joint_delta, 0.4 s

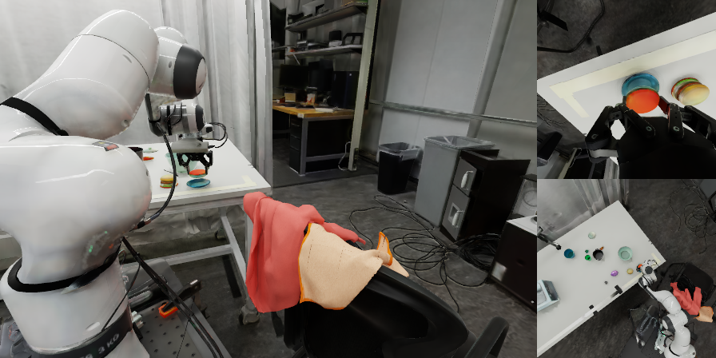R joints 42 52 17 -77 -19 138 11, 644 -464 61, 17 -13 -98, 60 80 0, 71. Camera -387 -27 456, 73 -58 -36, -62 -78 0

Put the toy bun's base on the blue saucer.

R497503503498501502498460
